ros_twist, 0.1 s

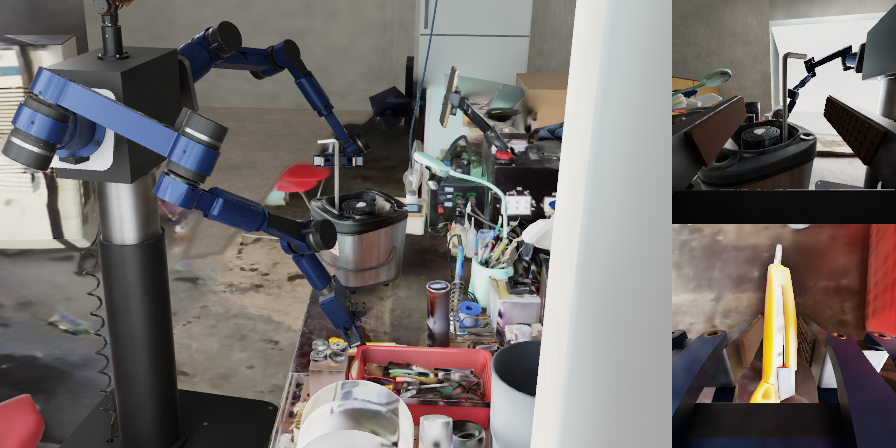R 544 -83 24, 43 28 -86, 22 -95 -20, 35. L 367 400 294, 20 -95 26, -98 -21 0, 74. Camera 857 -1698 969, -21 90 -37, 97 23 0

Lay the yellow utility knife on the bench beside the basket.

right_twist: {linear: {x: 0.000, y: 0.000, z: 0.000}, angular: {x: 0.00, y: 0.00, z: 0.00}}
right_gripper: {position: 0.021}
left_twist: {linear: {x: 0.000, y: 0.000, z: 0.000}, angular: {x: 0.00, y: 0.00, z: 0.00}}
left_gripper: {position: 0.075}
